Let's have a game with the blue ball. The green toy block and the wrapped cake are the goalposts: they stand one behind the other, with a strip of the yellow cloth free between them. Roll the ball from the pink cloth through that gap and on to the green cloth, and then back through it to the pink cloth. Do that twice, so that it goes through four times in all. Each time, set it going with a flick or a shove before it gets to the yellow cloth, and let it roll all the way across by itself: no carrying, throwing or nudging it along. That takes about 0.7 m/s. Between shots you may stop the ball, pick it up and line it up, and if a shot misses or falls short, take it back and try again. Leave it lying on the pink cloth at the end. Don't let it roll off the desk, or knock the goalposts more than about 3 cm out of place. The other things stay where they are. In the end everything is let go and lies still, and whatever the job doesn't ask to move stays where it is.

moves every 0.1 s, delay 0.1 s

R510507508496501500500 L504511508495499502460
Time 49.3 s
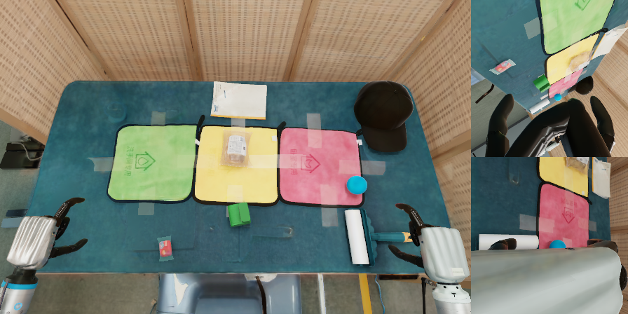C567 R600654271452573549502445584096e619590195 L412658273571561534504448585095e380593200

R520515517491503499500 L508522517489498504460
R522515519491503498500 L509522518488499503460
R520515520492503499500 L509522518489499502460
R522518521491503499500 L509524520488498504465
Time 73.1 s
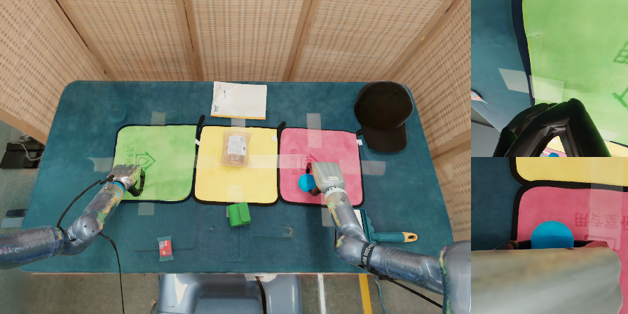C567 R565701312462593498498501600053e595602244 L428704306550584479499524597000e407592249

R499501499499499500534
R500500499500500500519
R502498501501500500506
R502499502
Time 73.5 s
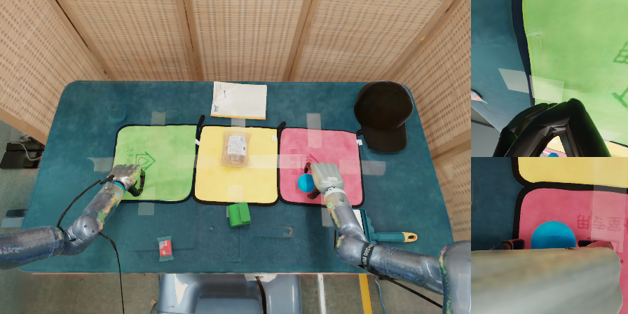C567 R565701311462592497497502600074e595602244 L428704306550584479499524597000e407592249

R502499502
hold
R515496499
R530493498
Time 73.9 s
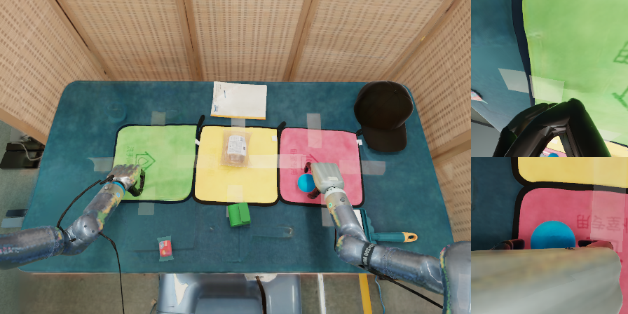C567 R566701311461592497497502600074e595602243 L428704306550584479499524597000e407592249

R527495498
R522499496495502498500
R522501493491504498500
R516499497494503498500
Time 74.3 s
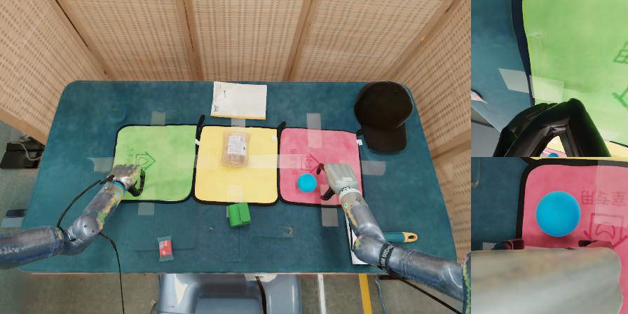C567 R576700310463593494499506600074e599598241 L428704306550584479499524597000e407592249

R512502495494503499460
R512505492493504499460
R514504493494504498460
R507502497496502499464
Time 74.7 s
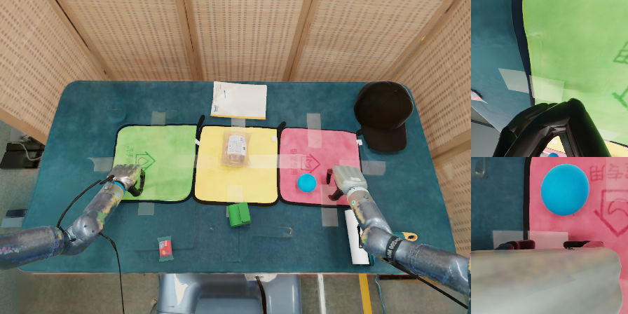C567 R582701307464592487505516599032e598593242 L428704306550584479499524597000e407592249

R505502498497501500478
R505503497497501499500
R506504496497502499500
R504503497497502500500
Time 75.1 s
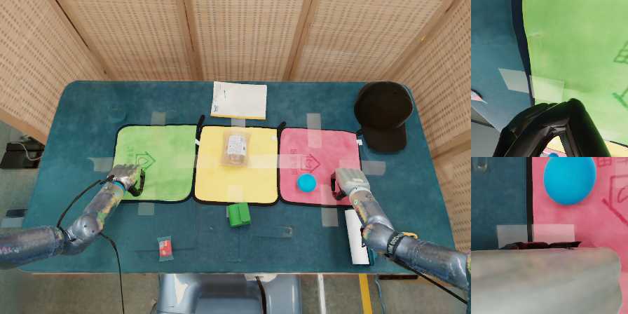C567 R584703305465592483507521598000e597592244 L428704306550584479499524597000e407592249

R505504497497502499500
R504503497497501499500
R503503497497501500500
R502502498
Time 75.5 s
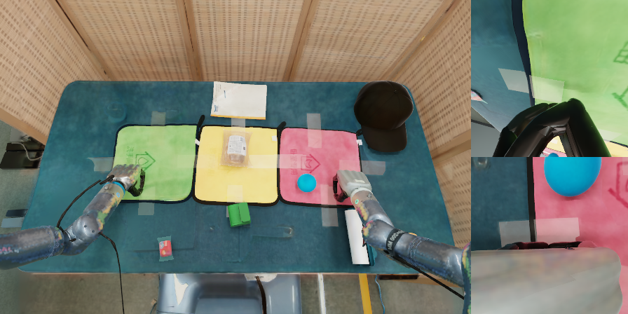C567 R586704303465591480510525596000e596591245 L428704306550584479499524597000e407592249

hold
hold
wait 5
R469501505501497504500e494503505
R412500510501491513500e484510512
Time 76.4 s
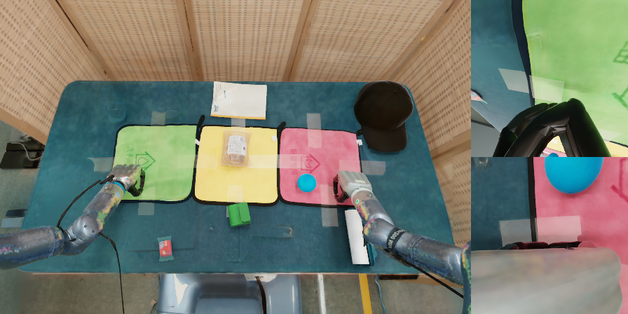C567 R585705303464591479510526596000e595591245 L428704306550584479499524597000e407592249

R394498507500488517500e481512513
R441498501500493510500e490506507
R489500500
hold
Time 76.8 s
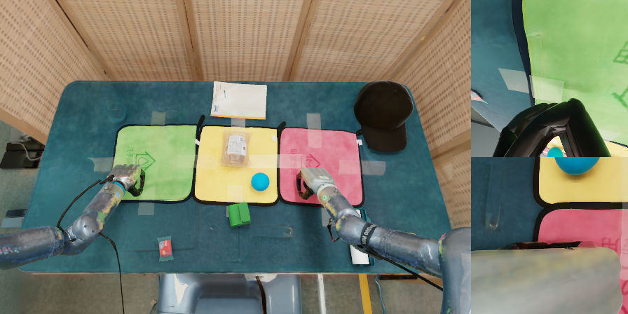C567 R557704305453585475495526596000e590594249 L428704306550584479499524597000e407592249

hold
hold
hold
R525501502500502496500e506498496
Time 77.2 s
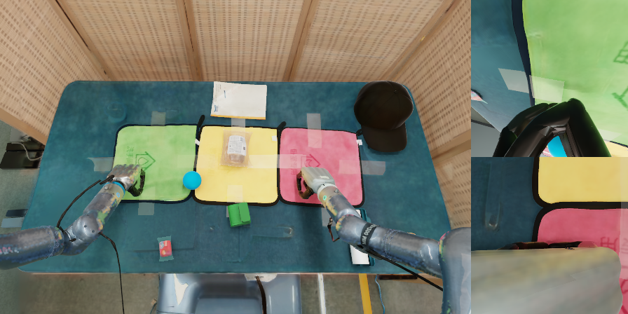C567 R557704305453585475495526597000e591594248 L428704306550584479499524597000e407592249

R574501502500506490500e519494486
R589499499500507489500e523493483
R550499497500504493500e513496490
R508500497
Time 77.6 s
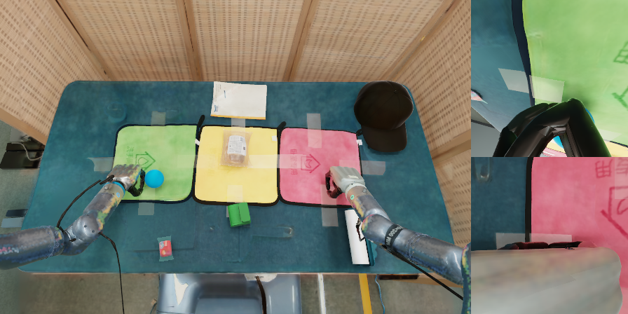C567 R582704306462590478505525597000e596592244 L428704306550584479499524597000e407592249

R496500500
hold
hold
hold
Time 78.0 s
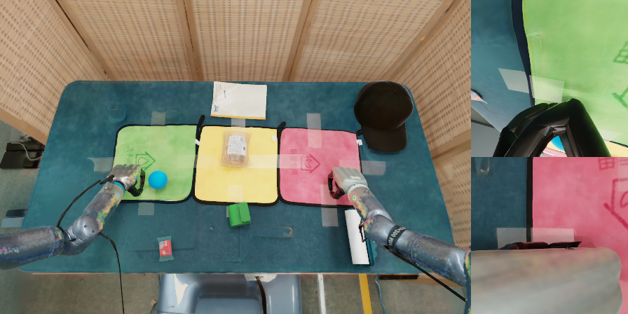C567 R583704306463590478505525597000e597592244 L428704306550584479499524597000e407592248

L489500499500498501500e497500498
L469501497500496504500e492499494
L462502496500495505500e491499493
L477501498500497503500e495499496
L494500500
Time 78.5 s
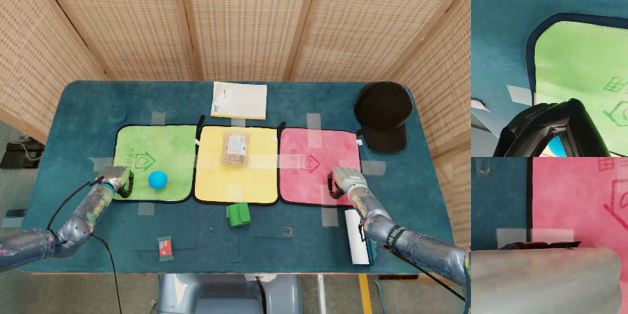C567 R582704306462590478505525597000e597592244 L419704305548586482494524597000e405592247

hold
hold
hold
L531501503500504496500e506505504
L589502504500511488500e520512512
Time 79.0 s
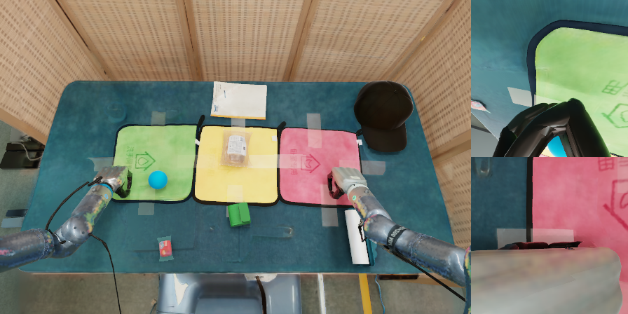C567 R582704306462590478505526597000e597592244 L419704306548586481494524597000e405592247

L608500501500513485500e525513515
L562499497499508492500e515507508
L512500499
hold
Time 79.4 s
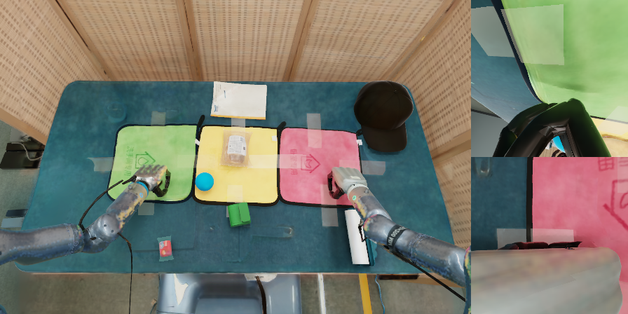C567 R582704306462590478505526597000e597592244 L448704306556579474510524596000e411596251

hold
hold
hold
L485488497505499500500
